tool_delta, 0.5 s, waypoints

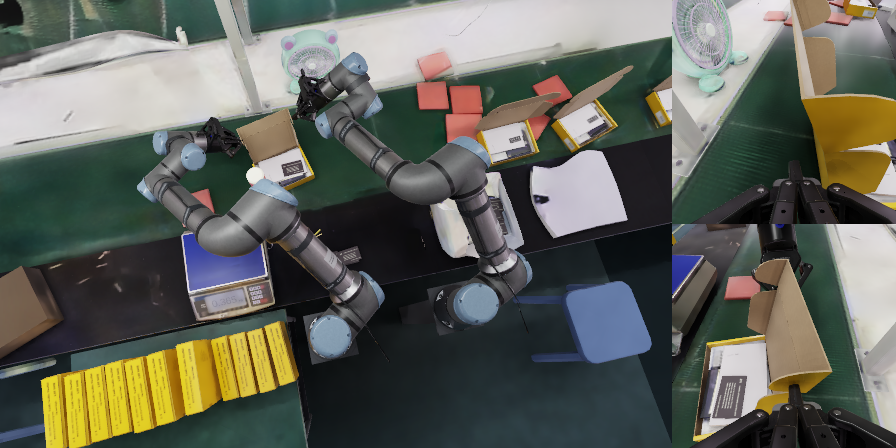R -134 1267 724, -68 71 -19, -27 0 96, 0. L -332 1348 666, 69 64 33, 43 0 -90, 0. Camera 1485, 1 97 25, 100 -1 0

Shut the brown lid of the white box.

R475486482496501492500 L506524495
